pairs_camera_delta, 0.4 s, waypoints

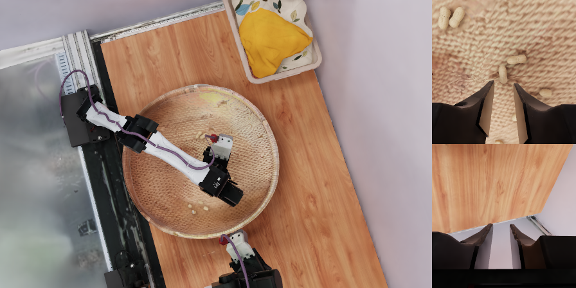R 135 354 1231, 33 -16 93, 80 -47 -37, 23. L -4 67 1442, 13 -42 90, 96 27 -1, 27. Camera 1493, 2 -16 -99

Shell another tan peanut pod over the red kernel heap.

R: position x=+0 y=+0 z=+0 rotation rx=+0.0 ry=+0.1 rz=+0.1 | L: position x=+2 y=+6 z=+11 rotation rx=-0.5 ry=+0.6 rz=-0.1
